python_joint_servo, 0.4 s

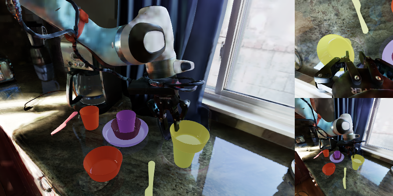R joints -14 14 3 -111 -18 128 -10, 602 -167 132, 2 -25 -97, -17 96 -25, 35. Camera 193 -407 481, 68 57 -47, 64 -76 1
arm.servo_j([-0.248, 0.240, 0.057, -1.935, -0.318, 2.231, -0.176])
arm.gripper.move(0.035)

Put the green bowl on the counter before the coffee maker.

arm.servo_j([-0.250, 0.247, 0.054, -1.951, -0.328, 2.279, -0.164])
arm.gripper.move(0.000)
